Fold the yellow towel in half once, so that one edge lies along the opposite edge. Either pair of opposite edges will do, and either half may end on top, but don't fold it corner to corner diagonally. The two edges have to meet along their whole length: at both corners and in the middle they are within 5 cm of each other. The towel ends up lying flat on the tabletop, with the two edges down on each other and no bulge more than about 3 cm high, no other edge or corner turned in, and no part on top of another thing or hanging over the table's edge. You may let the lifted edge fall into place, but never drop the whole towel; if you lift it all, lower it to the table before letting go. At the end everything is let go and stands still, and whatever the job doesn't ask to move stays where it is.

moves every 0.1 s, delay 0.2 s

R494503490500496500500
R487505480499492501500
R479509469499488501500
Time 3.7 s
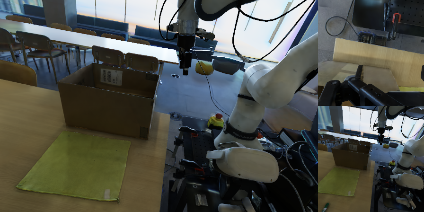C530 R538557427517599503506502400089e635465380

R473512462498485502500
R471514460497483502500
R478511472497487501500
R478513473497487501500
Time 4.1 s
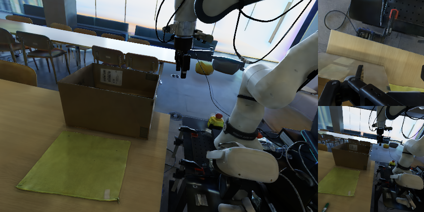C530 R533559419516599505516502401089e634464381

R476514471497486501500
R472516466497484501500
R477514472498488501500
R476516471498487501500
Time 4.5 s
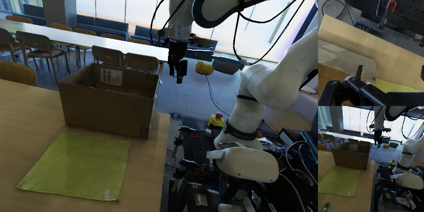C530 R527562410514599505529501404089e631463383

R474517471497486501500
R471520467497484501500
R476516473497487500500
R475519473497487500500
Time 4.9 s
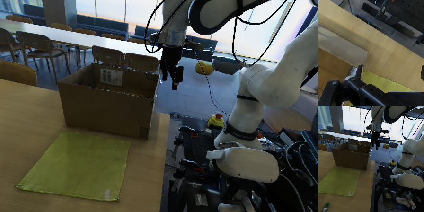C530 R520567401512599506542500409089e625461385

R473520473497486501500
R469522469497484501500
R474517475497488500500
R473520475497487500500
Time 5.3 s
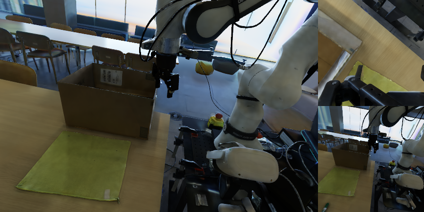C530 R515573393510599506554500416089e618460386

R471523475497486500500
R468528473497484501500
R474523478498488500500
R474526478498487500500
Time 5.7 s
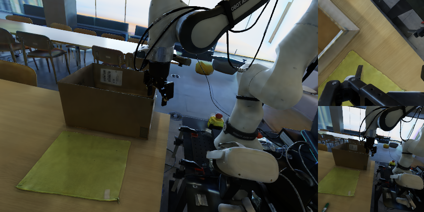C530 R509579386509599506565499424089e610459385

R473529478497486500500
R471533475497484501500
R476527480497488500500
R476531481498487500500
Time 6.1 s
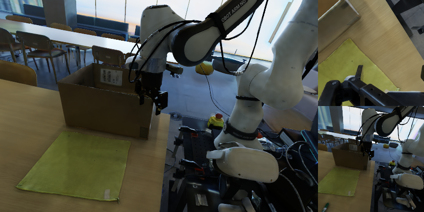C530 R503587380507600506574499433089e600458384

R475533481497486500500
R474538480497484501500
R478531483497488501500
R479535485498487501500
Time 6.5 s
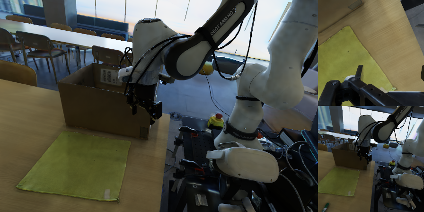C530 R498595374506600505583498444089e589460382

R479538485498486501500
R478542484497484501500
R482535487497488500500
R483538488498487500500
